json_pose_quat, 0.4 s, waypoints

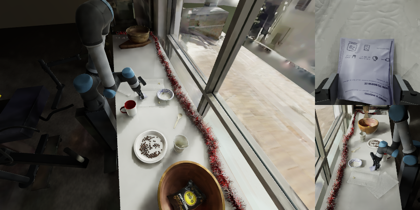R 360 53 25, 24 8 -97, 33 -95 0, 53. Camera 319 -729 836, 15 62 -77, 97 -23 0
{"arm": {"position": [0.360, 0.053, 0.025], "rotation": [0.022, -0.978, -0.164, -0.128], "gripper": 0.053}}

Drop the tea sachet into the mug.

{"arm": {"position": [0.360, 0.053, 0.071], "rotation": [0.010, -0.982, -0.173, -0.081], "gripper": 0.041}}
